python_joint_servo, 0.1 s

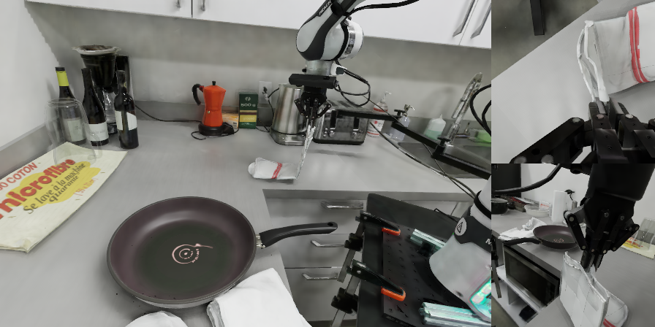R joints -15 17 -25 -121 7 133 50, 426 -366 202, -7 1 -100, 99 -8 -7, 9. Camera 285 523 477, 34 -82 -46, -90 -42 9
arm.servo_j([-0.265, 0.290, -0.445, -2.113, 0.115, 2.324, 0.869])
arm.gripper.move(0.009)

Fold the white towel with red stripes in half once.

arm.servo_j([-0.262, 0.289, -0.452, -2.099, 0.112, 2.314, 0.862])
arm.gripper.move(0.000)
